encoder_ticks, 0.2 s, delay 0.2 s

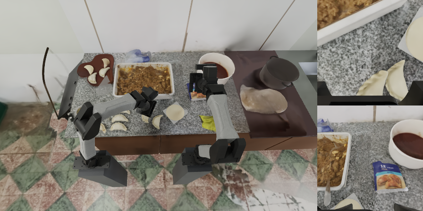R joints 1 72 72 -41 -1 1, 339 -296 234, 75 3 -66, 2 -100 -2, 73. L joints -51 109 84 -45 -9 -24, 259 -1 74, 33 -17 -93, -42 -91 1, 43. Camera -199 -46 992, 49 -3 -87, -4 -100 2
2057,2871,2866,1584,2039,2058,73,1467,3290,3004,1541,1949,1771,43

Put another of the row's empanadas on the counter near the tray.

2057,2871,2866,1584,2039,2058,73,1455,3345,2954,1606,1898,1641,41
